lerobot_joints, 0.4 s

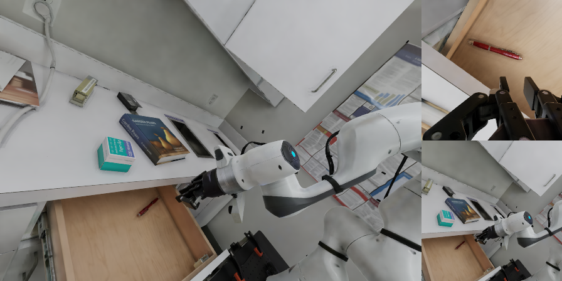R joints 49 6 -17 -146 -56 164 48, 428 272 20, 41 -4 -91, -53 80 -28, 25. Camera 244 689 356, 46 -84 -29, -59 -53 60
{"j1.pos": 49.4, "j2.pos": 5.5, "j3.pos": -17.3, "j4.pos": -146.1, "j5.pos": -56.3, "j6.pos": 163.7, "j7.pos": 48.0, "grip.pos": 28}

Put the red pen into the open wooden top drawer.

{"j1.pos": 56.6, "j2.pos": 13.3, "j3.pos": -18.7, "j4.pos": -140.4, "j5.pos": -70.6, "j6.pos": 154.3, "j7.pos": 88.6, "grip.pos": 39}
